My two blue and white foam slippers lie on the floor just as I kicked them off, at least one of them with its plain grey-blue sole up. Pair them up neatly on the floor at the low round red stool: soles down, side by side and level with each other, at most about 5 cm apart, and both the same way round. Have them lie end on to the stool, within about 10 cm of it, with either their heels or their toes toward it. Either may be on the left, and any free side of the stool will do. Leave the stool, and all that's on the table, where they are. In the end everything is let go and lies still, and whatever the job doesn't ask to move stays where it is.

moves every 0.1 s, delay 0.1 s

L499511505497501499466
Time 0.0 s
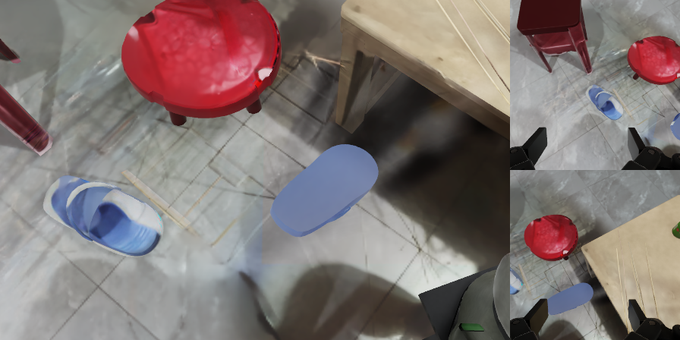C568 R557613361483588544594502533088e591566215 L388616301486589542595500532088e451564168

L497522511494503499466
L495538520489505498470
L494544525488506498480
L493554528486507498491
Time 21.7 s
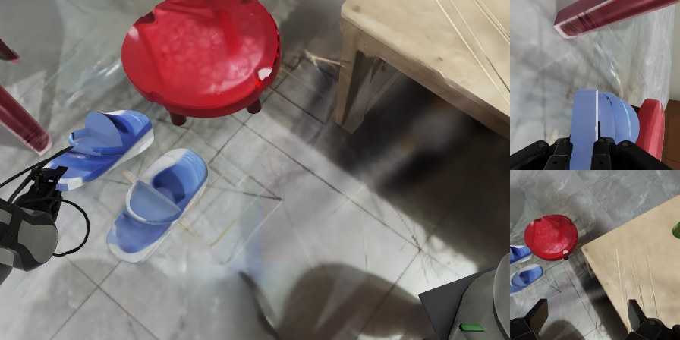C568 R557613361483588544594502533088e591566215 L375780358515555582509416554027e385627291

L495523486500500501540
L497525489500500501540
L498525493500500500540e497526493
L498527494500500500533
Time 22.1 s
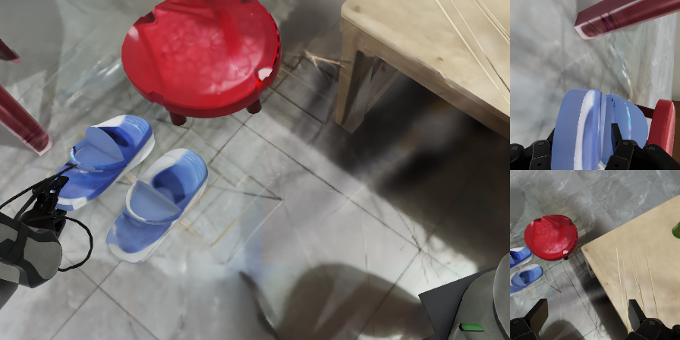C568 R557613361483588544594502533088e591566215 L373788353514555582510416554060e385635289

L496527495500500500523
L498525497500500500514
L500523498
L499513499
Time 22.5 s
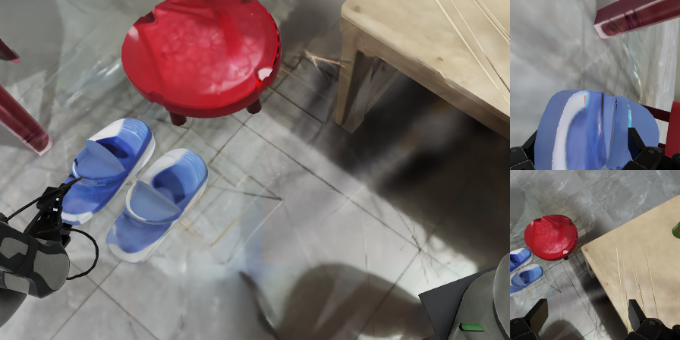C568 R557613361483588544594502533088e591566215 L373799351514554583510416554088e385645287

L499505500
hold
hold
hold
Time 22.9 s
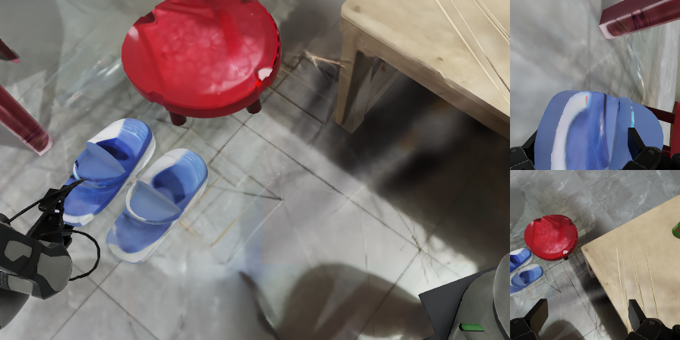C568 R557613361483588544594502533088e591566215 L373800351514555583510416554088e385647286

hold
L499501495
L498501490500501499500
L497501484
L496500482
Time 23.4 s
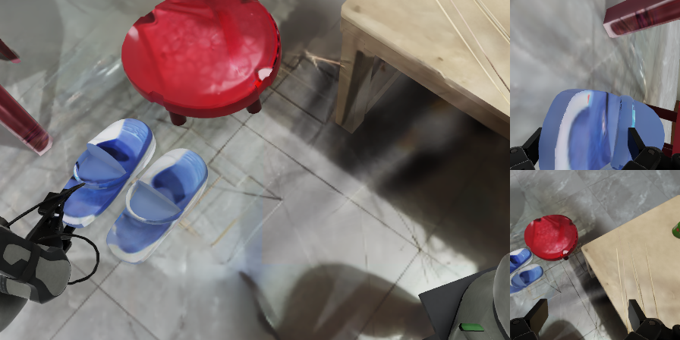C568 R557613361483588544594502533088e591566215 L372800348515555582509417554088e384647286

L496499479
L497497478
L495487473
L495478469
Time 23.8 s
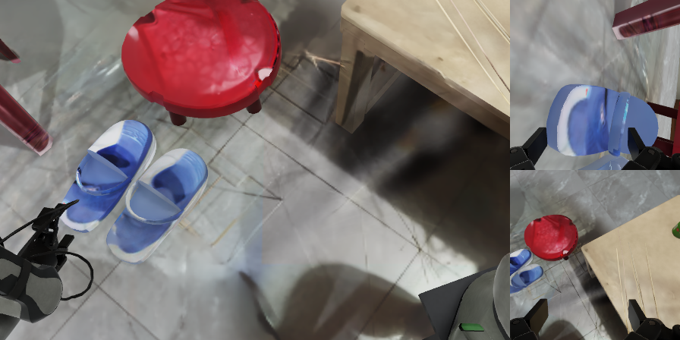C568 R557613361483588544594502533088e591566215 L370799338515555582509416554088e380643284

L496468475e479466495
L498464485e482463496
L500468495
L501473496
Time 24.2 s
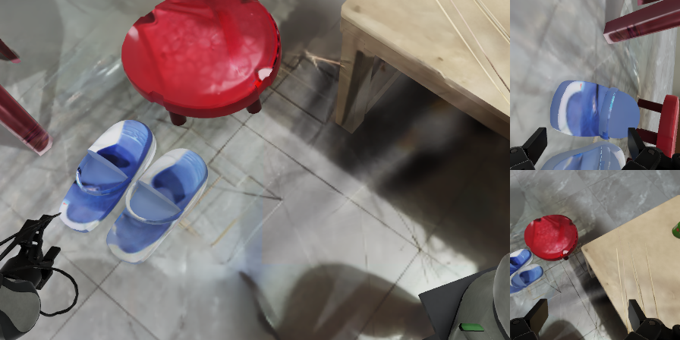C568 R557613361483588544594502533088e591566215 L368786330515554583509416554088e375633283

L503487498
L501496499
hold
hold
